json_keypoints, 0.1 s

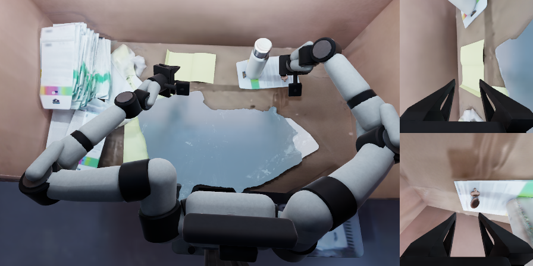R 571 -247 87, 33 -23 -92, 1 97 -24, 46. L 514 179 117, 64 -46 -61, -67 4 -74, 50. Base. Camera 100 54 903, 25 4 -97, 5 -100 -3
{"right": {"points": [531.4, -219.5, 197.3, 570.5, -279.3, 95.4, 571.3, -215.3, 79.5]}, "left": {"points": [436.7, 234.3, 190.4, 490.2, 180.4, 91.1, 537.4, 177.5, 142.8]}, "base": [0.0, 0.0, 0.000]}

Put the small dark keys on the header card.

{"right": {"points": [511.8, -231.1, 222.4, 551.0, -292.5, 121.2, 552.3, -226.7, 104.5]}, "left": {"points": [436.6, 234.0, 190.5, 489.9, 180.1, 91.0, 537.4, 177.2, 143.0]}}
